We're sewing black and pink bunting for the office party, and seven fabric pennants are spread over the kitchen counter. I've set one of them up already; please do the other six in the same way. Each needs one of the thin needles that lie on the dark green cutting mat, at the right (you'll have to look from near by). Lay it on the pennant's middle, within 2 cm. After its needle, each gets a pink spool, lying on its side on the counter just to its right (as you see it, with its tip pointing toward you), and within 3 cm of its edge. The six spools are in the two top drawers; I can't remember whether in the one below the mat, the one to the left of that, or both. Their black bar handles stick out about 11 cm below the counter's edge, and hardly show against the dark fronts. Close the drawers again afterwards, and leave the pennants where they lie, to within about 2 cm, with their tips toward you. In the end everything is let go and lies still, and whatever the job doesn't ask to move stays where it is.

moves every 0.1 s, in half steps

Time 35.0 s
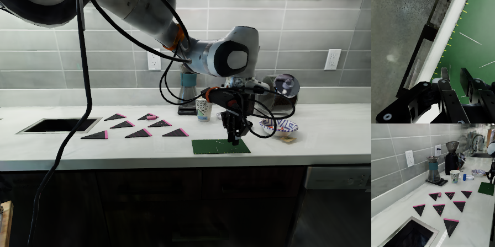C523 R544580400500600500457500590022e448481335

R521518505500492500500
R520514507502492501500
R518510509502494501500
R517506510502494501500
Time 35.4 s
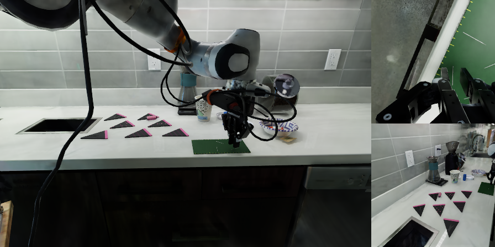C523 R545581399500600500457500590022e449482335

R516506509500494500500
R513504510500494500500
R513504510500494500500
R511504508
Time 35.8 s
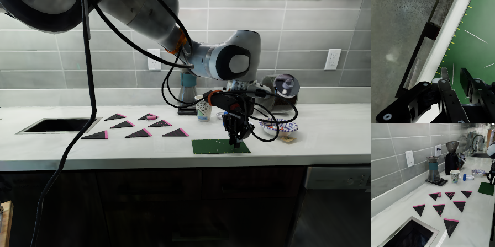C523 R546582400500600500456500590022e449483336

R510500507
R505496504
R502494501
R500494500
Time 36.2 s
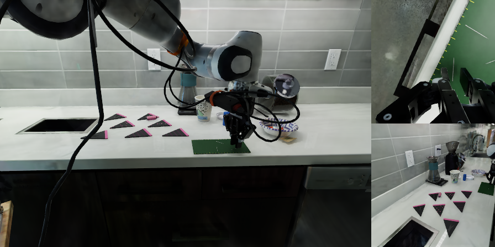C523 R547582401500600500454500589022e450485336

R497496500
hold
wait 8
R497518500
R498534503500498500500
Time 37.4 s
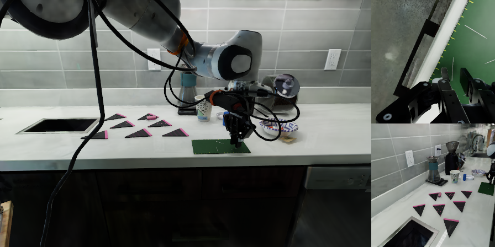C523 R547583401499600500454500589022e450485336

R499538502
R502536504
R506524505
R508518506
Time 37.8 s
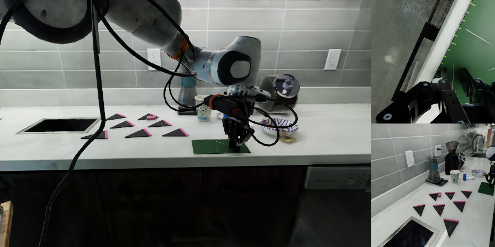C523 R546586400498600499454500589022e451486337

R508518506502500497478
R508518506502500497478
R508520503502500497481
R509520502502500497491
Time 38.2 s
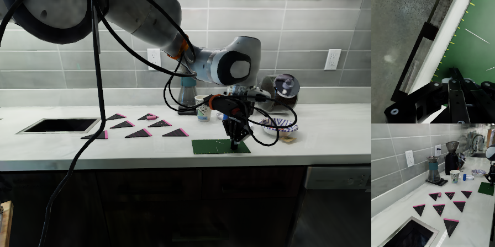C523 R546586401498600499454500589001e451487337

R509518502
R507518500
R506518499
R503518500
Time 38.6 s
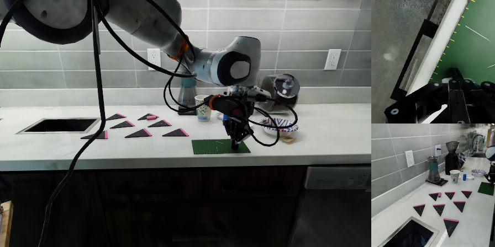C523 R547586401499600500454500589001e450486337

R501518498
R501518498
R501518498
R490476503
R480432507500498500500
R456426520
R431420529500496500500
R409434530
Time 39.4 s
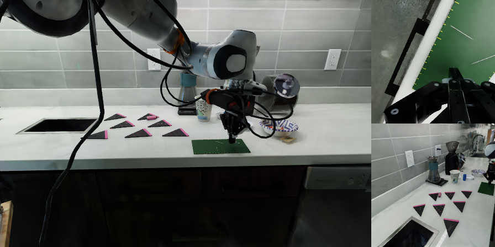C523 R543581406500600501452499588001e448483337

R397452528499498502500
R394464526497500500500
R396470523497500500500
R397472521
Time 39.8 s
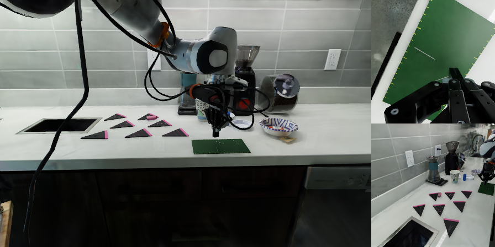C523 R531579412499600501449498586001e443477338

R400470521497500498500
R401468519
R403468518498500496500
R405468517
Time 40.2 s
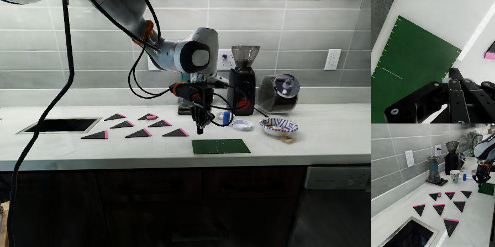C523 R515579420498600501447498585001e437471340

R405468517496500495500
R407470518
R407470518496500495500
R409470520
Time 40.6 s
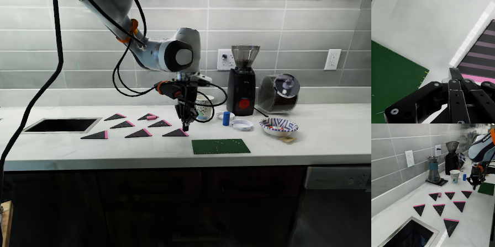C523 R503579425498600501446498584001e432467340

R411470519498500496500
R413470520
R414470519496500495500
R414470519496500495500
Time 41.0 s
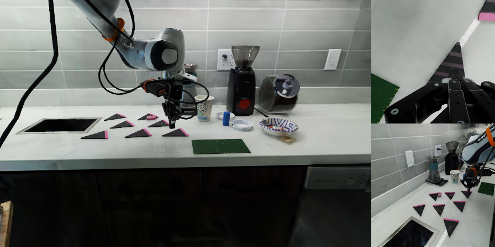C523 R488579432497600501444498583001e427464341

R415470521498500493500
R415470521498500493500
R416472523498500493500
R416472523
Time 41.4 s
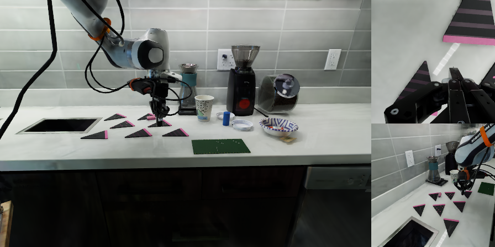C523 R475579438497600500442498581001e422463343

R419472522499502494500
R419472522499500494500
R419472522
R421472523499500494500
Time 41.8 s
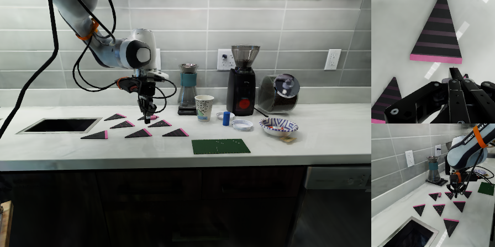C523 R461579444497600501440498580001e419462345

R421472523499500494500
R422472525498500493500
R422472525498500493500
R421474526498500493500
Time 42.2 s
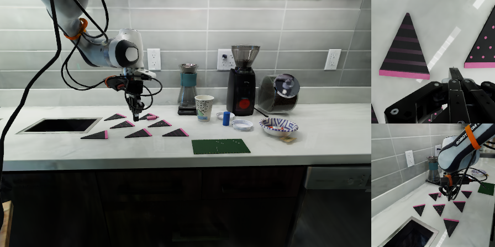C523 R450579449497600501439498579001e415462346

R423474527499502494500
R449476515499502494500
R459482515499502494500
R465488514498502493500
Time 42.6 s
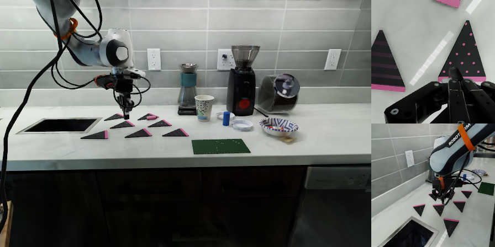C523 R438578454497600501437498578001e412462348

R467492515498502493500
R475494514499504494500
R486502512499504494500
R498506509499504494500
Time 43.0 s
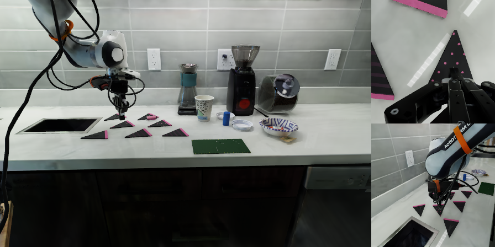C523 R433580455497600500437498577001e410462349

R502510507499504494500
R504508508499504494500
R502506507499504494500
R502502507501504496500
